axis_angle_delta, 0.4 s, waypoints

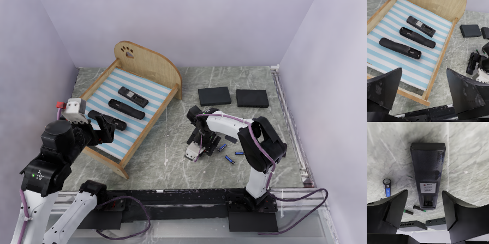R 275 -133 27, -1 0 -100, 51 86 -1, 67. L 193 256 301, 91 -17 -38, -9 -97 22, 86. Camera -168 -15 958, 50 -1 -86, 1 -100 2

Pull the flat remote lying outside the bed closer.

right position: 0.6 0.5 -1.2; rotation: 0.58 -0.77 0.26 0.9; gripper: 6.6
left position: 0.0 0.0 0.0
